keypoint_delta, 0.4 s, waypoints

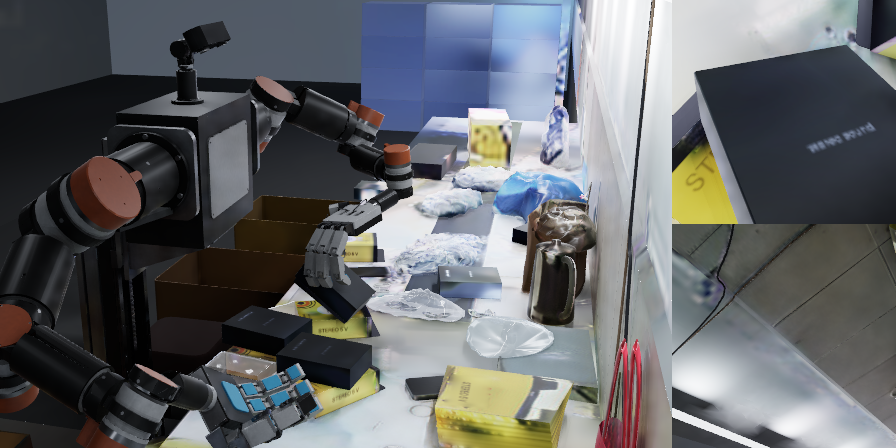R -52 666 1216, 87 -47 12, 3 -19 -98, 140, tips -102 -35 149, -164 -201 127, -133 -217 126, -105 -236 123. L 2 743 1986, 12 99 -5, -15 -3 -99, 104, tips -102 39 147, -140 179 140, -106 188 141, -62 176 139. Camera 908, 0 30 95, 100 0 0

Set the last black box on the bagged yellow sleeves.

R500500500500501504500499496t501500500i500501500m500500500r500500500 L468522531527479475562494457t499501500i500500500r500500500
